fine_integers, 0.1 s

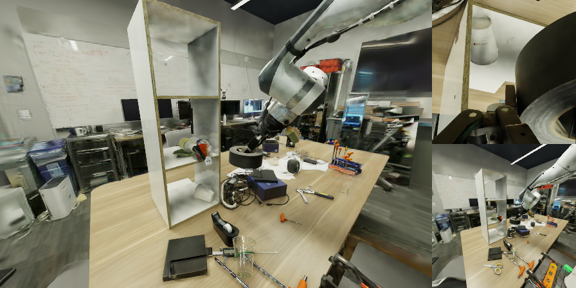R 571 -87 392, 51 25 -82, -38 92 4, 31. Camera 162 370 601, 78 -55 -28, -58 -82 -1
57141,-8732,39176,-4855,25061,2051,3087

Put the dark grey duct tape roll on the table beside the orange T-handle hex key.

54675,-12951,30890,-5670,24915,1709,0
